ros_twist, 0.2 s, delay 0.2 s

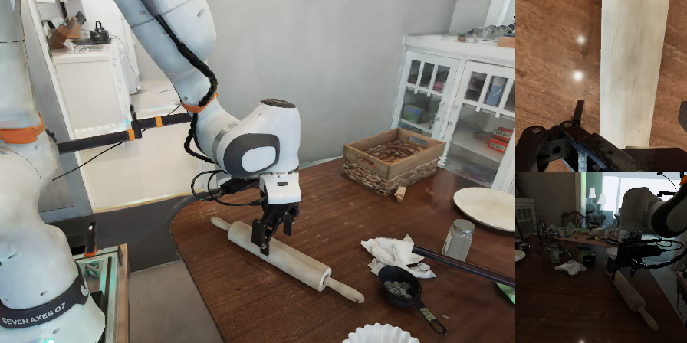R 450 58 56, 0 0 -100, 85 53 0, 89. Camera 223 -483 573, 28 83 -48, 95 -32 -1

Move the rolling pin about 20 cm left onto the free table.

twist: {linear: {x: 0.001, y: -0.001, z: -0.043}, angular: {x: 0.00, y: 0.00, z: 0.00}}
gripper: {position: 0.089}
